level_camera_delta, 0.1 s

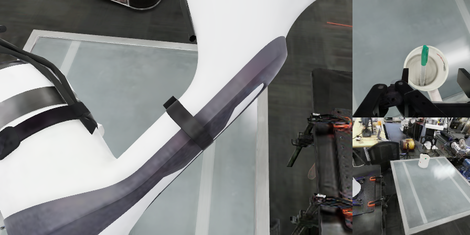R -143 542 264, 21 89 41, 89 0 -45, 70. Camera 719, 0 80 60, 100 0 0

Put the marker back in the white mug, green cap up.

R499505499498498501501
